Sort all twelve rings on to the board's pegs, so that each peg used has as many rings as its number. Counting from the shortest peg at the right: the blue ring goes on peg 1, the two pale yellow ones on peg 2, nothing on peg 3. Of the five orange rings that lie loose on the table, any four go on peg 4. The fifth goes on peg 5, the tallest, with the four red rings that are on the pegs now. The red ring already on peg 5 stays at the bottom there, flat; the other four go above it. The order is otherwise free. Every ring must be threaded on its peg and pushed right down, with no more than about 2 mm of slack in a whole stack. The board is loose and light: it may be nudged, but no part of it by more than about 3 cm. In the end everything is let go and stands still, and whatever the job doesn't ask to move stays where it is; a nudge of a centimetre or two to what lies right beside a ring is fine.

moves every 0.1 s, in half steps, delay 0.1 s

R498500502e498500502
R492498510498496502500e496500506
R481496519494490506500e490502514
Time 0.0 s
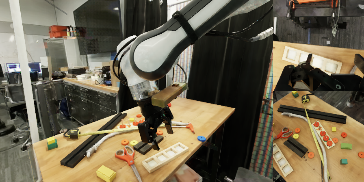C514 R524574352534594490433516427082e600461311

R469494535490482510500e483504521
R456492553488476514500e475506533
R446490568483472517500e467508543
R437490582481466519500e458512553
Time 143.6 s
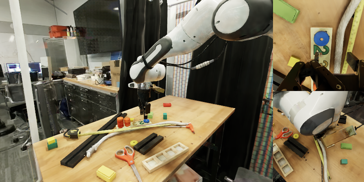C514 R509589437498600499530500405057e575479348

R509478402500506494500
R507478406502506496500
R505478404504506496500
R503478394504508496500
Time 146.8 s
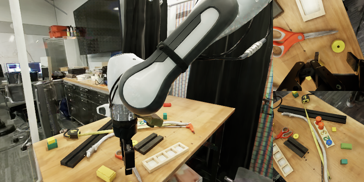C514 R491590343500600497523497403057e589463316

R511514462506504498500
R511518474506504498500
R510520486506504498500
R510522492506504498500
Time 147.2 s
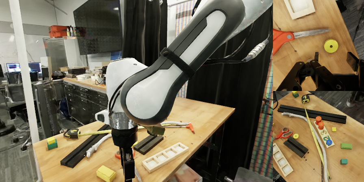C514 R491593340499600497522497403057e588464316

R510520494506504498500
R510518494506504498500
R510516494506504498500
R510514494506502498500
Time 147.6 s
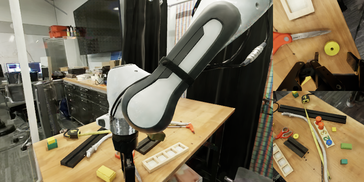C514 R491597340499600497522497402057e586464316

R510512492506502498500
R510506492506502498500
R510502492506504498500
R510496492506504498500
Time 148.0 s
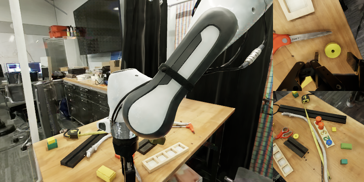C514 R491599340499600497522498402057e585465317

R510494492506504498500
R510494494504502498500
R510494494
R508494494
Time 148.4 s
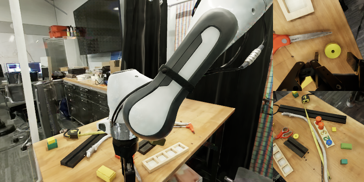C514 R491599339500600498522498402057e585465317

R508492494
R508492496
R506492498
R506494500
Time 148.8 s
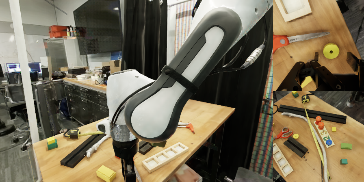C514 R491599339500600499521499402057e585465316

R504496502
hold
hold
hold
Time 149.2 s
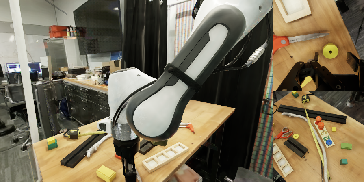C514 R492598338500600500521500402057e586464316

R500512504
R498520506
R496526506
R494530506
R492532508
R490532508
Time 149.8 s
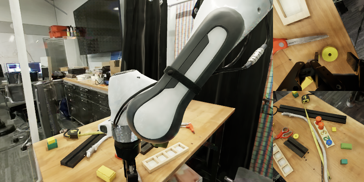C514 R493600338501600499521499402057e585465316

R488528508
R488524508
R488518510502500502460
R488514510502500502460
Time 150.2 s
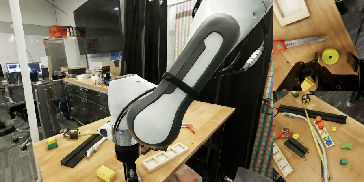C514 R493602338501600499521499402055e584465317

R488512508502500502462
R488510508500502502472
R488510508500502502481
R490508508500502502481
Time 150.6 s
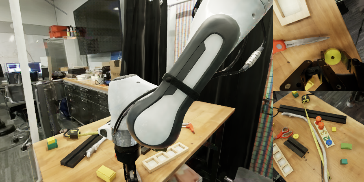C514 R493602338501600500521499402035e584465317

R492496506500500502481
R494486506
R494456504
R494428504
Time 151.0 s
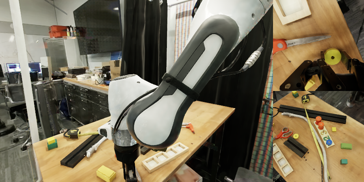C514 R492602339500600500521500402035e584465317

R500410510
R508402514
R517418541
R522438565498496496490
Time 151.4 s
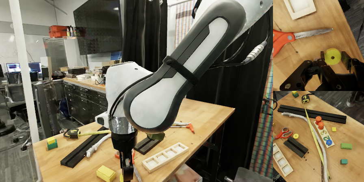C514 R490591342498600501519501402035e588464316

R522460567496494496490
R522476577496492496490
R519484579496492496490
R517488583496492496490
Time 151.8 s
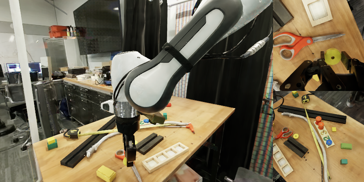C514 R493587356498600502520502402035e591463317

R510490562496492496490
R508492564496492496490
R508494570496490496490
R507494582494490496490
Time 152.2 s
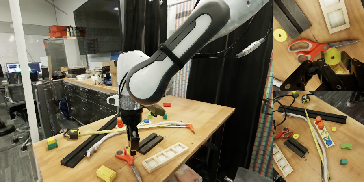C514 R495587367498600502521502402035e590464320

R506494566494492496490
R506496568494492496490
R504496570494492496490
R505494580494492496490
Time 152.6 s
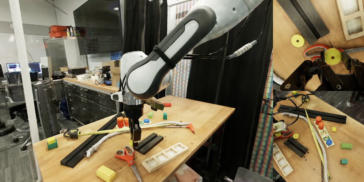C514 R497587379499600502521503402035e588465323

R504494564494492496490
R504494568494492496490
R504494570494492498490
R503494580494492498490
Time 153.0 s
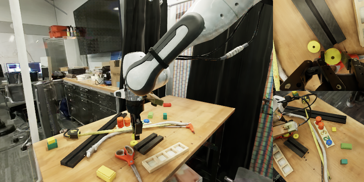C514 R498587389499600503522503403035e586466326

R502494562492492498490
R502494566492492498490
R500494568492492498490
R499494578492492500490
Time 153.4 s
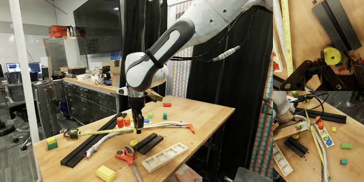C514 R500587401500600503523503403035e583468331

R496494560492492500490
R496496564492492500490
R496496568490492500490
R497494580490492500490
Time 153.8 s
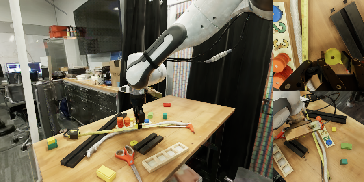C514 R502587414501600503525503403035e580471336

R496494564490494502490
R496494568492492502490
R494496570492492502490
R493494578492492502490
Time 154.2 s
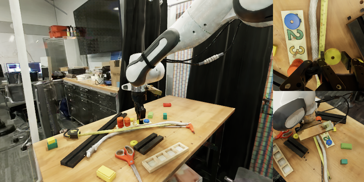C514 R504587424501600503525503403035e578474341

R492494560492492502490
R492498558492492502490
R490500550492492502490
R489500546490492502490
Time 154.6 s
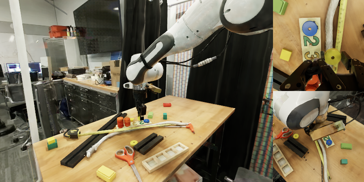C514 R505587435501600504526503403035e575478346

R489500542490494502490
R487498528492494502490
R487502520492494504490
R486504512492492504490
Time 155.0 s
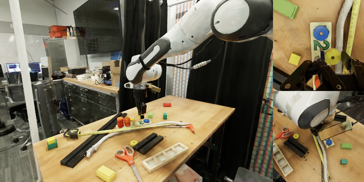C514 R506589441502600503526503404035e573482350

R488506508492492504490
R490506508492494504490
R490504508492494504490
R490504510492494504490
